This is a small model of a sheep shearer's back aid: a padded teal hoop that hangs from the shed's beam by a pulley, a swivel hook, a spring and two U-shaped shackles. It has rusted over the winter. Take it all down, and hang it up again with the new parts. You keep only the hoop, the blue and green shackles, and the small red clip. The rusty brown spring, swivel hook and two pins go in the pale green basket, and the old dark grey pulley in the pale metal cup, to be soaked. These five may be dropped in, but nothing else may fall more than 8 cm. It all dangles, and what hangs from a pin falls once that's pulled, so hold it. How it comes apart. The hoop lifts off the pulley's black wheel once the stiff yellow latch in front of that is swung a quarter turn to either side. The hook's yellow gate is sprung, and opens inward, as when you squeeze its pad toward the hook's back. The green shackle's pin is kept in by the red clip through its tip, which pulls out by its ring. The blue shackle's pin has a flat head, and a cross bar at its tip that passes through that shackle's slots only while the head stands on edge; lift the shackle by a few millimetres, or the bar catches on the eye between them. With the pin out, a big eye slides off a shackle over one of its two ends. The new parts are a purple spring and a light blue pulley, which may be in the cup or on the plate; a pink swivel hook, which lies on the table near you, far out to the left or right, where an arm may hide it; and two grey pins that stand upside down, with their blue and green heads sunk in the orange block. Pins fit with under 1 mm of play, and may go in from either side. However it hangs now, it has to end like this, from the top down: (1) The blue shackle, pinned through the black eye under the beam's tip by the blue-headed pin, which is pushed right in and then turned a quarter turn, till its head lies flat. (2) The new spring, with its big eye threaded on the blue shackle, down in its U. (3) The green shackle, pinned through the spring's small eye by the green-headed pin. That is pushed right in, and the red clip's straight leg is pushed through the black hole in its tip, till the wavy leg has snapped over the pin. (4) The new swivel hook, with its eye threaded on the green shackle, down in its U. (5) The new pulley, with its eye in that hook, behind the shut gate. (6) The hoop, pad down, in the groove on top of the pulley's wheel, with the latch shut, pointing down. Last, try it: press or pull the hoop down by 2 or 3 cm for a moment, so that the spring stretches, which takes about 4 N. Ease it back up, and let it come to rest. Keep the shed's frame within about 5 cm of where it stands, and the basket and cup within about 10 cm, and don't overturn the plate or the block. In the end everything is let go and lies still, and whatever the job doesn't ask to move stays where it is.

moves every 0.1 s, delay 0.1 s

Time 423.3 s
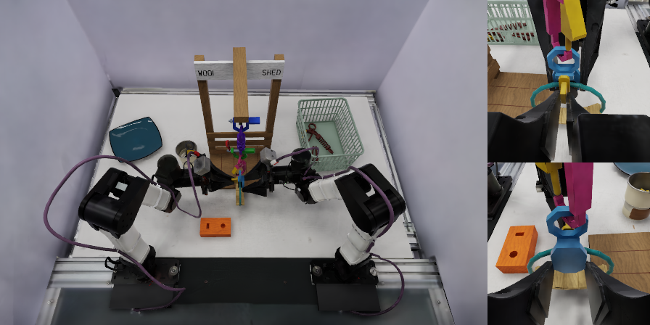C559 R501712357401510500501503600033 L494711357599500513513493401018

R500503499 L501497497502503499500
R500508498497499499490 L502492496505505498500
R501509498496499499490 L502492497505504498500
R501509498496499499490 L502492497505504498500
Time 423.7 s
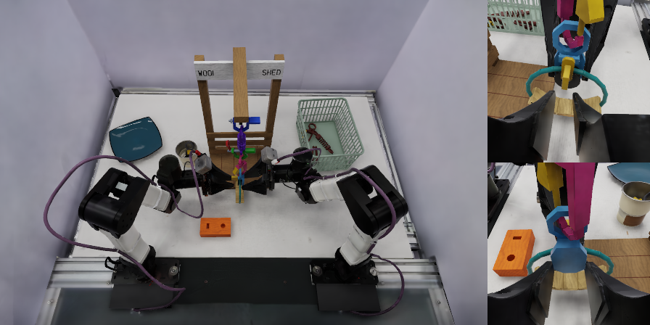C559 R501710357400509501501500600033 L494713357599502514514491401019

R500509498496499499490 L502492497505504498500
R500508498496499498490 L501493497504504498500
R500506498497499499490 L497496498503503499500
R500502498 L493498499
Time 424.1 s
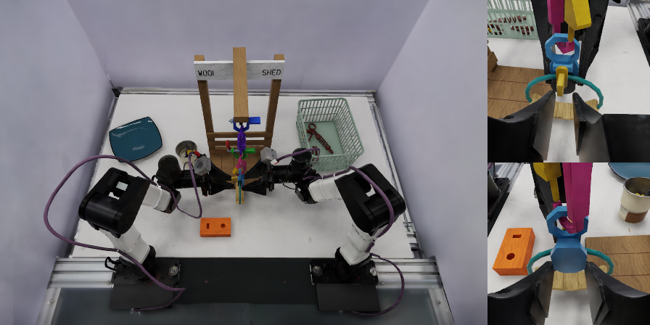C559 R501712357400510501501502600033 L494711356599500511511494401019

R500502498 L491506500501501502500
R500501498 L491512498500501504500
L490518497500502506500
L488523496499502507500
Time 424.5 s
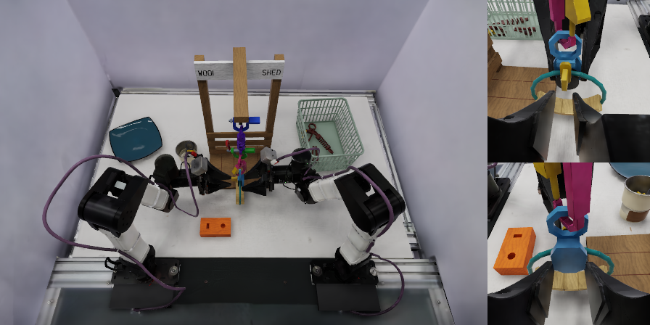C559 R501712357400510500500503600033 L491712357599501510510498401019

L491529496498502508500
L496534496498503509500
L501532495497503509500
L503529495496503508500
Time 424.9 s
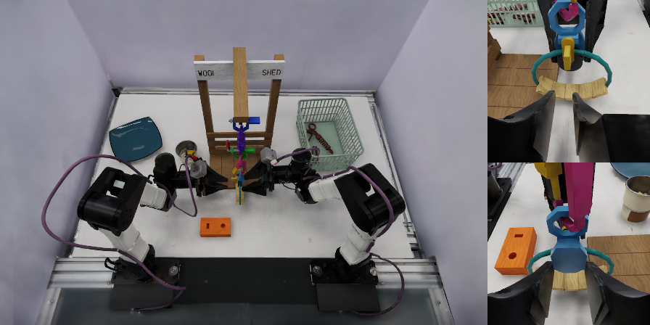C559 R501712357400510500500503600033 L489720357599507509509499400019

L503518498497502505500
L503509500499501503500
L504505500
L504503499
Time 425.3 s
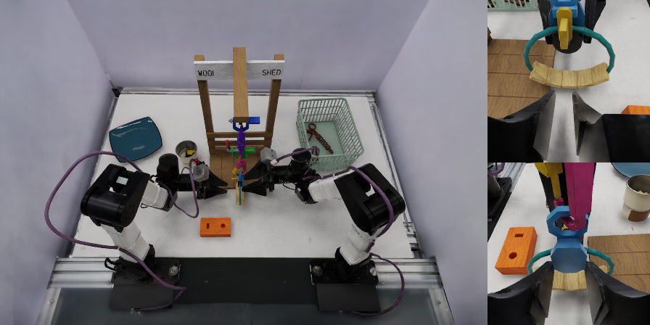C559 R501712357400510500500504600033 L488724357599511508509499400019

L504502499
L504502499
L503502500
L502501501
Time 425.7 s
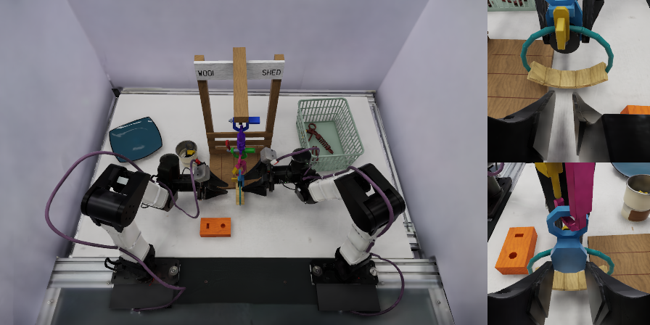C559 R501712357400510500500504600033 L489724356599511507507498400019

hold
hold
hold
hold
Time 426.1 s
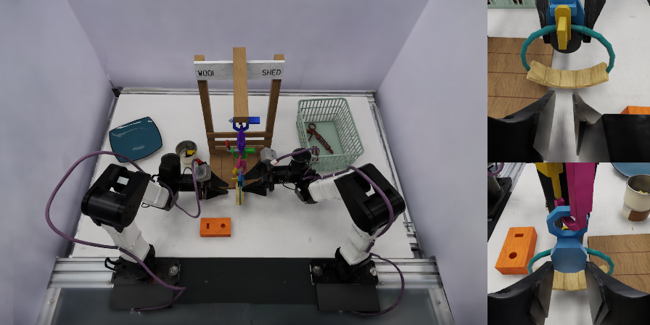C559 R501712357400510500500504600033 L489725356599512508508497400019

hold
L503498501
L506498502
L512499502
L515501502
L519503501
